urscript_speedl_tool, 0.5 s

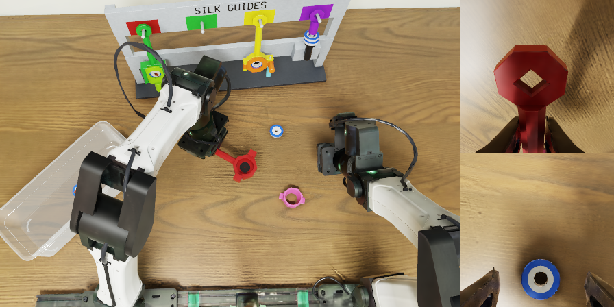R 244 861 304, -8 81 58, 99 0 13, 59. L -37 819 286, 18 98 -11, 51 0 86, 14. Camera 904, 0 95 32, 100 0 0

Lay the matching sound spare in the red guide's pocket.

speedl(in_tool([-0.020, -0.001, 0.029, 0.00, 0.00, 0.00]), a=5) # right
rq_move(98) # right
speedl(in_tool([0.000, 0.001, 0.000, 0.00, 0.00, 0.00]), a=5) # left
rq_move(255) # left
